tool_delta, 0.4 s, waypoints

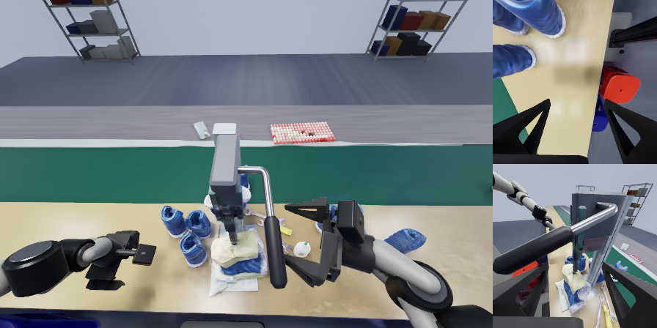R 65 343 135, -92 16 35, 35 -2 93, 89. L -337 575 133, 2 100 -1, -2 -1 -100, 89. Camera 739, -1 76 65, 100 2 0

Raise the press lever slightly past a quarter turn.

R502497508500499502500
